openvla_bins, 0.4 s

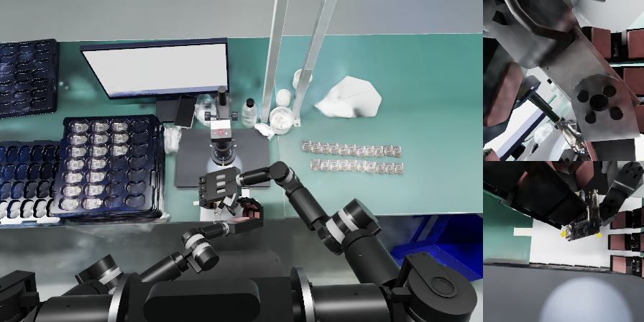R -61 179 1425, -27 93 23, -48 -34 81, 74, tips -30 89 165, -12 167 191, -17 191 168, -15 210 139. L -18 135 1439, -24 -34 91, -91 40 -9, 0, tips -14 -101 156, -23 -89 112, -29 -107 89, -29 -126 65. Camera 1466, 1 -34 -94

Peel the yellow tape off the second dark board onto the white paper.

130 128 125 128 128 128 162 128 128 128 128 128 128 128 128 128 128 128 128 128 128 128 128 128 128 0 128 128 128 128 128 128 128 128 128 128 128 128
